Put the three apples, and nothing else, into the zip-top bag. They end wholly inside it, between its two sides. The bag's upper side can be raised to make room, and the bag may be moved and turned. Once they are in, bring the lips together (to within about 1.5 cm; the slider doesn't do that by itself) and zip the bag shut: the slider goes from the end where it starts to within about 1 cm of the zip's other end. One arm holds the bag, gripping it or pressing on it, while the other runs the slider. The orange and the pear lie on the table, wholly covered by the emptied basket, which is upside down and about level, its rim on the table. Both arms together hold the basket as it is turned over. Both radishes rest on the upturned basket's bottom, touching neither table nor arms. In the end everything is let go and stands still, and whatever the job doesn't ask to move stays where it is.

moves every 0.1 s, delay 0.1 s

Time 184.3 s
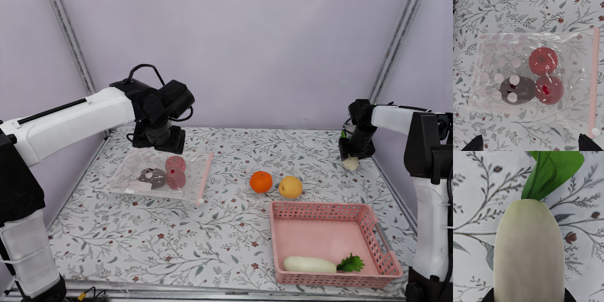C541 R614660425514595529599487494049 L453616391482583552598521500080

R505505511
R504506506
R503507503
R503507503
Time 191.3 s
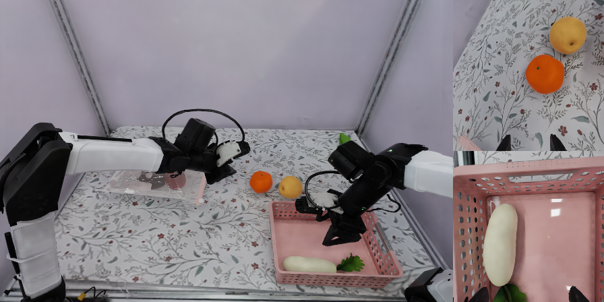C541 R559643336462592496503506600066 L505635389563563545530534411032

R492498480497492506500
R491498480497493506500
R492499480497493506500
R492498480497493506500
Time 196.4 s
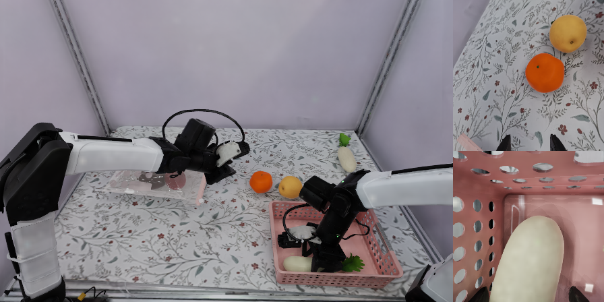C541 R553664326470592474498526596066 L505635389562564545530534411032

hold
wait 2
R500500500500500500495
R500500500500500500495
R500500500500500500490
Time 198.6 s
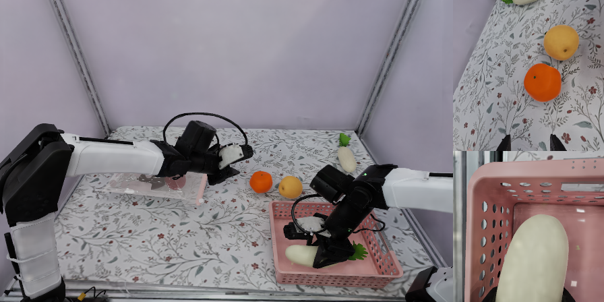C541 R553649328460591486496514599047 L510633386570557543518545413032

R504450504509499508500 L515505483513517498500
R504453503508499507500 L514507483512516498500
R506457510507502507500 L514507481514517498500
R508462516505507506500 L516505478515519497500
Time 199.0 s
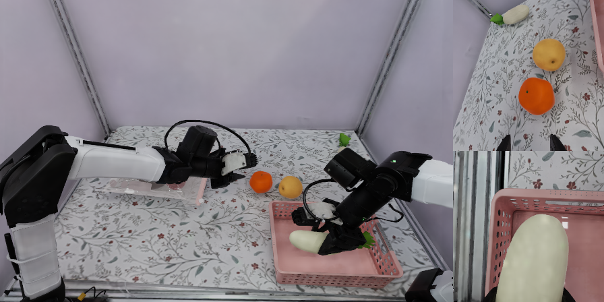C541 R554638329455589493496506600047 L513633383576551540508554416032

R513475528501514505500 L515507474517521497500
R514483536498518504500 L515506472519522497500
R510489527498514504500 L511506478514517497500
R508492530496516504500 L510505477515516497500
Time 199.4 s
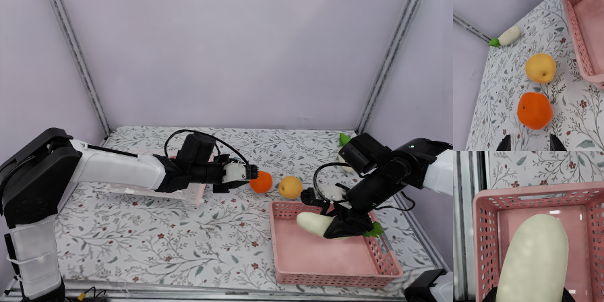C541 R560634339454589501514506599047 L518633376584543533495567425032

R508493533496518504500 L509505476516517496500
R505491530498515505500 L506508480513513498500
R507491537498518505500 L505507477514515497500
R506490540499519505500 L505506475516515496500
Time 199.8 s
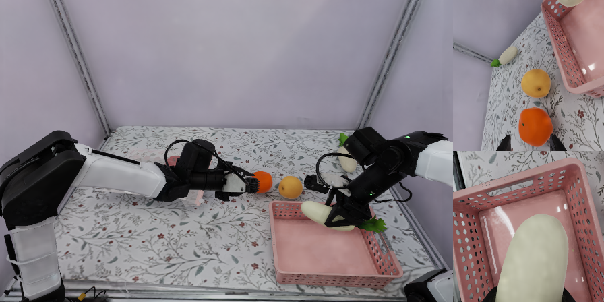C541 R563636345455589503528511595047 L520632372588538529490575434032

R504489535500516505500 L503508478513513497500
R506490540500518504500 L502508474514514497500
R508491542500520504500 L502506473516515496500
R507490537501517504500 L502507476513513497500
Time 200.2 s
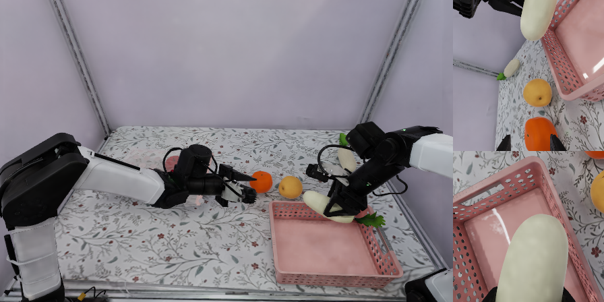C541 R566636355455589507547516587047 L520633366592531522485584448032

R509491542501519503500 L500511473515514496500
R511492544500521503500 L500512471517514495500
R509490539501517502500 L499514475514512496500
R512492544501520502500 L498521473515513496500
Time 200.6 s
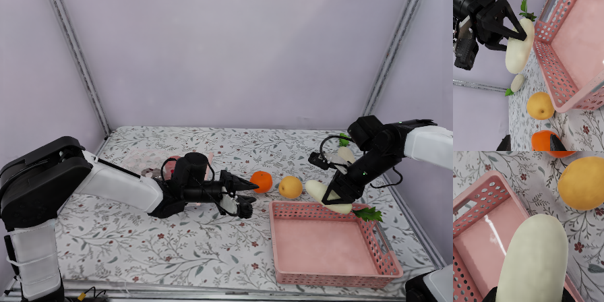C541 R569637363456589511560520578047 L520633359596525516484590460032

R514493545501522501500 L497526472517513496500
R512491539502518501500 L496530476513511498500
R514493544501520501500 L494539473513512499500
R516493546500522501500 L494539470516513497500
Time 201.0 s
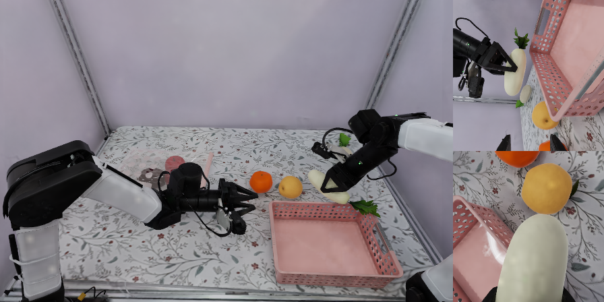C541 R571638372458590515572522566047 L520635354598518511485596475032

R513491540502518501500 L494534474513511497500
R516493544501521501500 L493539471514512497500
R517493544501523500500 L492536469517513495500
R514491539502518500500 L493529473514511496500
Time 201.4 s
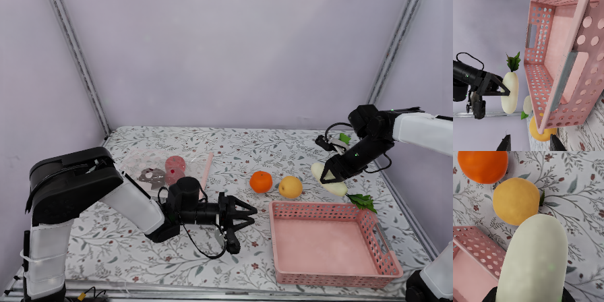C541 R575638381462590519583525551047 L519642347599513503488599490032

R516493543501521500500 L492526480509507498500
R518494544500522500500 L494515488504504499500
R516492539501519500500 L495511492502503500500
R518497541500518500500 L495517493500502502500
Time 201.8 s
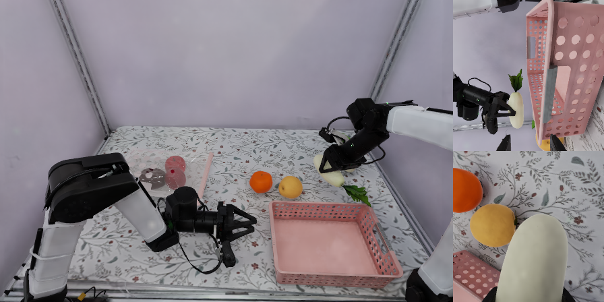C541 R578639393466591523591525532047 L519644344600508499492600499032

R519500541500518500500 L495520493499502504500
R516498538501514500500 L495520494498501504500
R518504538501512500500 L496516495498501503500
R519508538501510500500 L498507497
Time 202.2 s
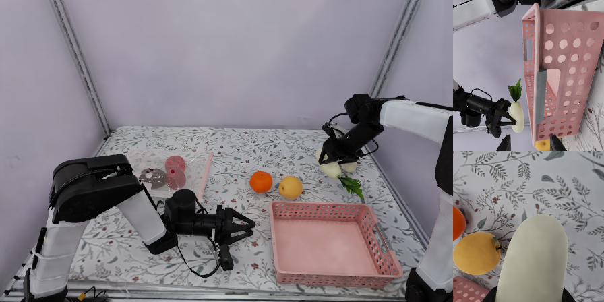C541 R582643402469592524594526520047 L517649343599511497489599498032

R517505537502508500500
R519511539503506500500
R519513539503504499500
R518512540504502499500
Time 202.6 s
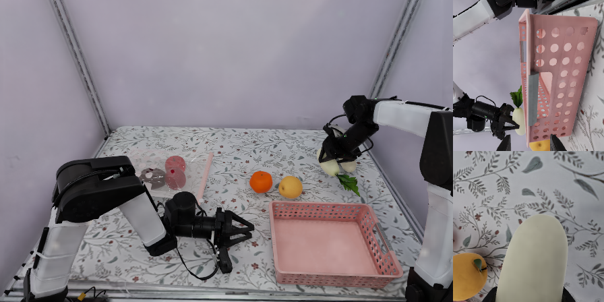C541 R586649410471593523595527514047 L517649342599511497489599498032

R518514543505501499500
R519515543505501500500
R518513540505500500500
R517511538505499500500
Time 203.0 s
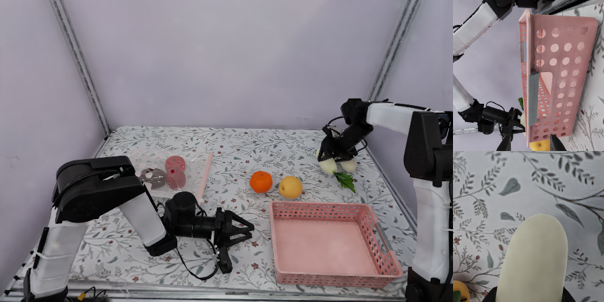C541 R589656420471593523596527512047 L517649342599511497489599498032

R515508532505498500500
R512505527504498500500
R510503521503498500500
R509502517
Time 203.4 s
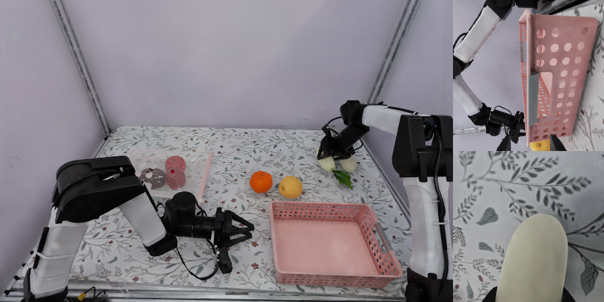C541 R592661428472593525596526512047 L517649342599511497489599498032

R508499513
R507499509
R507500507
R506501506
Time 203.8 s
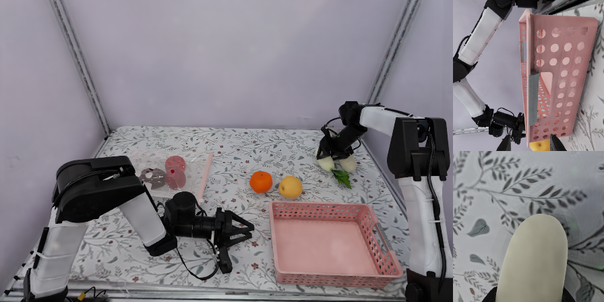C541 R592664429472593524596526513047 L517649342599511497489599498032

R506503506
R506505506503499501500
R506503506503499501500
R506502506503499501500
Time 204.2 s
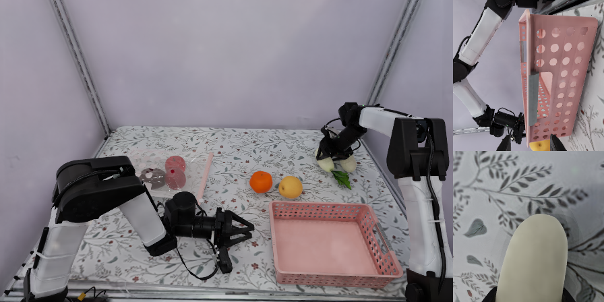C541 R592665430472593524596526513047 L517649342599511497489599498032

R506501506
R506501505
R505501505
R505501505
R505501504
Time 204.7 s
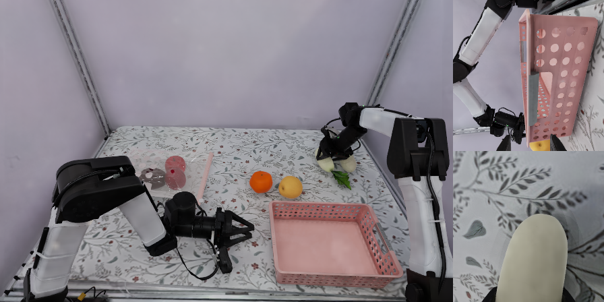C541 R593665430471592525596526514047 L517649342599511497489599498032

R504501503
R502501502
hold
hold
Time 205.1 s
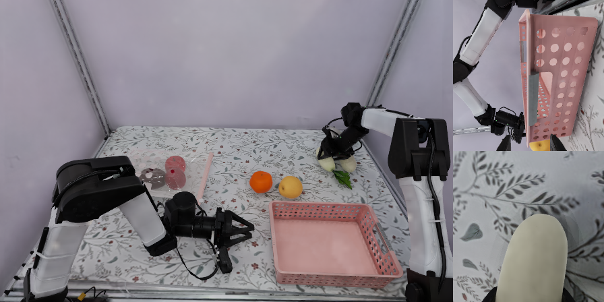C541 R594665431470592526595527514047 L517649342599511497489599498032

hold
hold
R500500500500500499518
R500500500500500499518
R500500500500500499514
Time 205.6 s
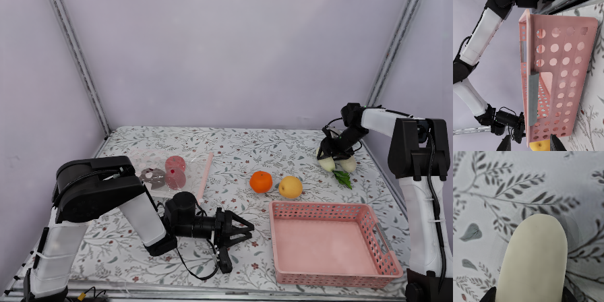C541 R594666431470592525595527514064 L517649342599511497489599498032

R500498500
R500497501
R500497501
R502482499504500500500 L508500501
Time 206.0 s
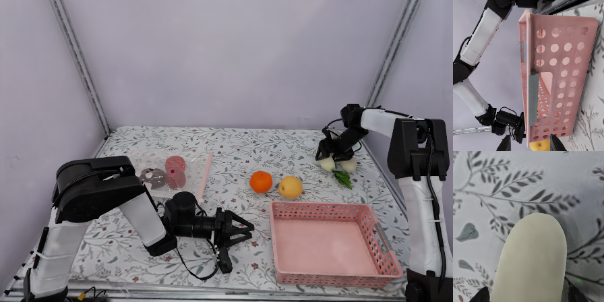C541 R594666431471592525596526514064 L517649342599511497489599498032

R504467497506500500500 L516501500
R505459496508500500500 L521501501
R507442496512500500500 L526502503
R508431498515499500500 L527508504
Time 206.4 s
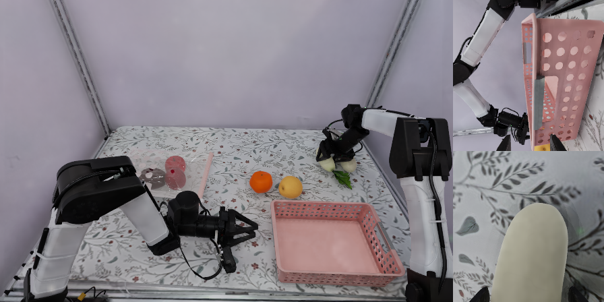C541 R595660428471592528596525515064 L523645341600508495492600501032

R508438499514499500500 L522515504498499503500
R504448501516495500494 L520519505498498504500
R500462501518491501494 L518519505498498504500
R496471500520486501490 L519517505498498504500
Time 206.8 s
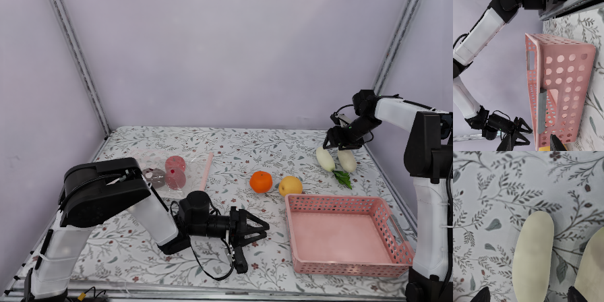C541 R597649428471588537595522522058 L528646342600509496491600500032

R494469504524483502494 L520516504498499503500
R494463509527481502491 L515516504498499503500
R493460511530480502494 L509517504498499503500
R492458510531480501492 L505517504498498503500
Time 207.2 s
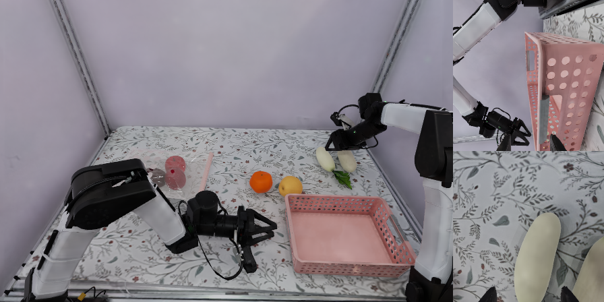C541 R596647428465582546591519537049 L532646341599509495491600500032

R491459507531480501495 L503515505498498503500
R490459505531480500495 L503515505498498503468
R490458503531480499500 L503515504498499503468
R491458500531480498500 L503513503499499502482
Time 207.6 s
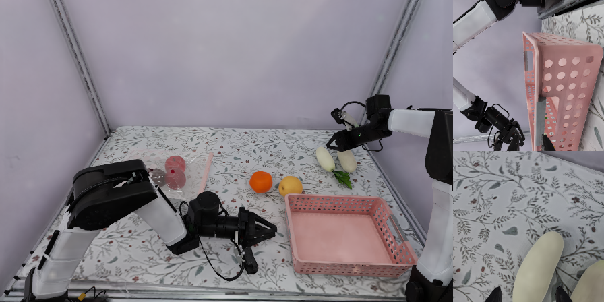C541 R594643428455570556582507557042 L532649342599511496489599499000

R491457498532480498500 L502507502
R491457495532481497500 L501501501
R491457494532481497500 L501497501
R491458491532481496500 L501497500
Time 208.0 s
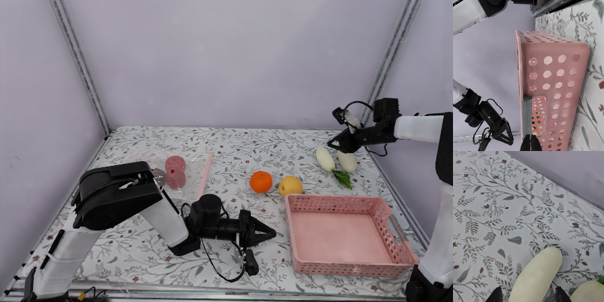C541 R593638426448558563572490568042 L533651342599512497488599499000

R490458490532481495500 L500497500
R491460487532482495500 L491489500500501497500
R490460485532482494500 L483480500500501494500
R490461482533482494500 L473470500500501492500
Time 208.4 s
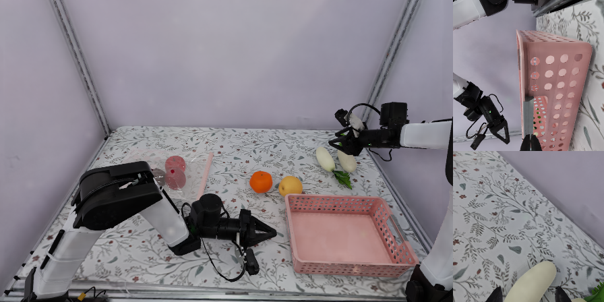C541 R591633422442547566562473574042 L532651342599512497488599498000

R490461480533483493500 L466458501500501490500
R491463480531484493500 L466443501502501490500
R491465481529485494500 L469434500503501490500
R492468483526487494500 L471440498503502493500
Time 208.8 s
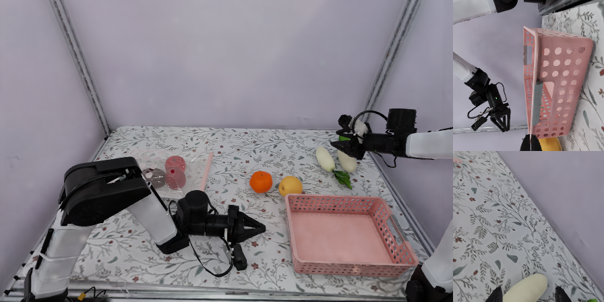C541 R590628418435535568550452572042 L524641344600506499494600497000

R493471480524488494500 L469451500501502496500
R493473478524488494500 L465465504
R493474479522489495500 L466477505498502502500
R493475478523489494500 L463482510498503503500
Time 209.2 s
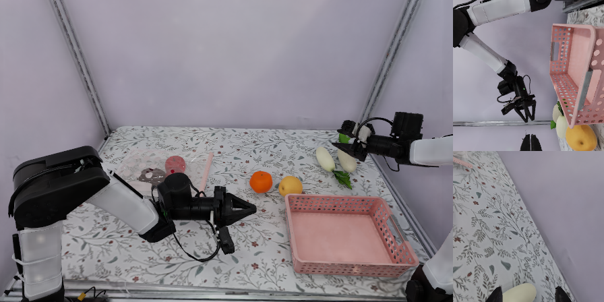C541 R588624412431525567540436565042 L515624347600500499500600500000

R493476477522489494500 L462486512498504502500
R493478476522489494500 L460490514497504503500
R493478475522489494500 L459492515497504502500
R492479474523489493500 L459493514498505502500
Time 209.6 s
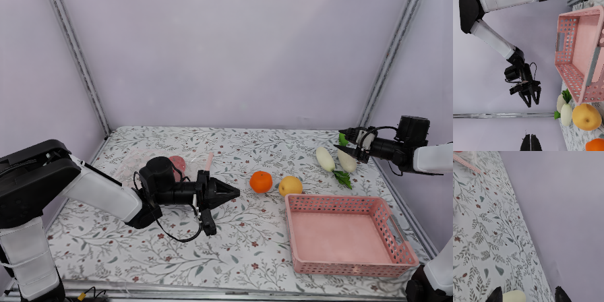C541 R587622407426519565531424557042 L504619355600499500501600500000

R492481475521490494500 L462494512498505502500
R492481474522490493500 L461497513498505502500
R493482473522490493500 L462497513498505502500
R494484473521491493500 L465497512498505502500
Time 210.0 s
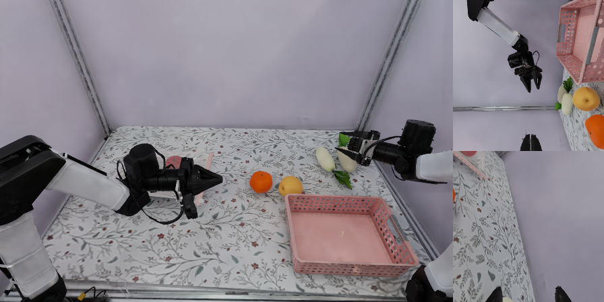C541 R585620402423513563523414546042 L495617362600499499500600499000

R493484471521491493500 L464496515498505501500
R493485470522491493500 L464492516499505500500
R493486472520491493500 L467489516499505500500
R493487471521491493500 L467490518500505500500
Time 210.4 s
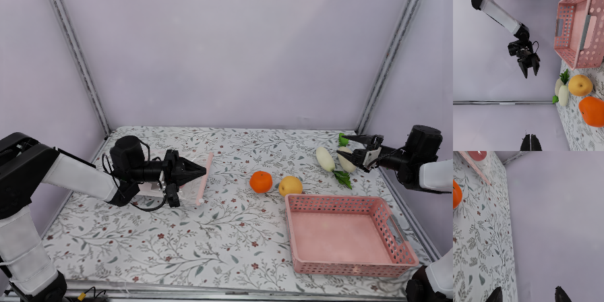C541 R584618395420508559515407532042 L484616369600499500501600498000

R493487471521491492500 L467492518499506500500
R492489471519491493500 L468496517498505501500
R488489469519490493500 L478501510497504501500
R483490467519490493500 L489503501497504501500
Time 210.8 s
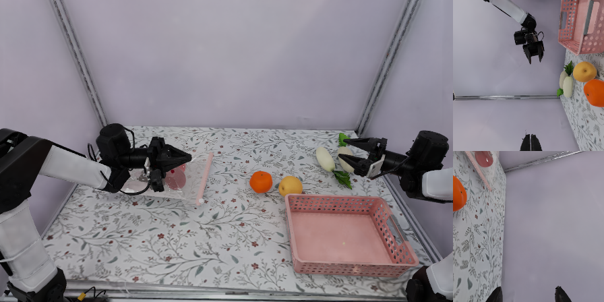C541 R582616389416503554507402517042 L475613377600498499502600499000

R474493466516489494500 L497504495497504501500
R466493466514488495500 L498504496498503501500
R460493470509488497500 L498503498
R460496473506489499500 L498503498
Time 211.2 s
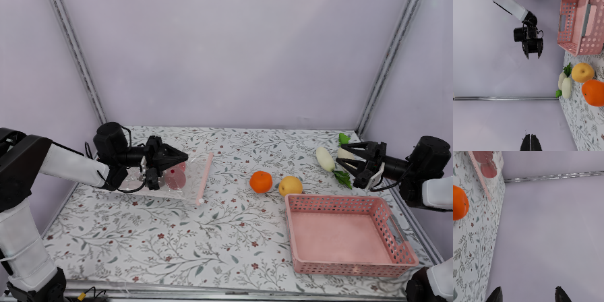C541 R573614379410501544501400503042 L474613375600499496501600498000

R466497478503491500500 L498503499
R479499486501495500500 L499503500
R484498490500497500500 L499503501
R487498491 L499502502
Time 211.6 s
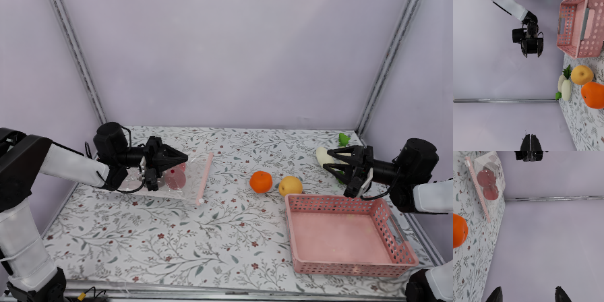C541 R566614375407500537500400501042 L474613375600499494501600498000

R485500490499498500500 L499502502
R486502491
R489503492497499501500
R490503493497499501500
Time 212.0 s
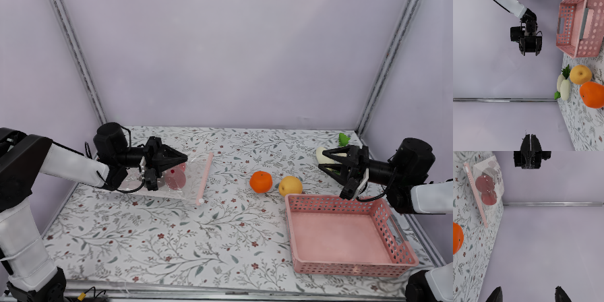C541 R561613373406500535500400499042 L474614375600499495501600497000

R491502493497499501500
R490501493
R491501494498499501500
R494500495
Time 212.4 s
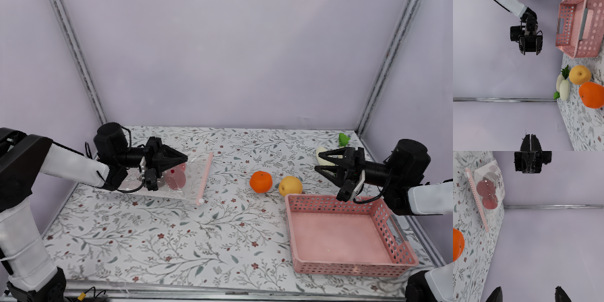C541 R559614372406500533500400500042 L474614375600499495501600496000

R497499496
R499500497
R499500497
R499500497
